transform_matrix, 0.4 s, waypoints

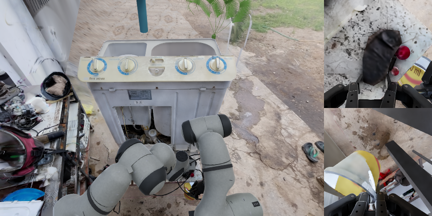R 214 -229 -22, -2 62 -79, -89 34 29, 13. L 334 -189 14, 7 -7 -100, -77 -64 0, 50. Camera -99 -43 1236, 67 -4 -74, -8 -100 -2
right matrix: -0.452 -0.892 -0.019 0.214 -0.707 0.345 0.618 -0.229 -0.545 0.292 -0.786 -0.022; gripper: 0.013
left matrix: 0.635 -0.770 0.066 0.334 -0.766 -0.638 -0.074 -0.189 0.099 -0.003 -0.995 0.014; gripper: 0.050

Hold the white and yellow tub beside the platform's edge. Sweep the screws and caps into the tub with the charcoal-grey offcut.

right matrix: -0.451 -0.893 -0.020 0.212 -0.708 0.344 0.616 -0.221 -0.543 0.292 -0.787 -0.020; gripper: 0.000
left matrix: 0.478 -0.877 0.048 0.315 -0.873 -0.480 -0.082 -0.200 0.095 -0.003 -0.995 0.014; gripper: 0.011
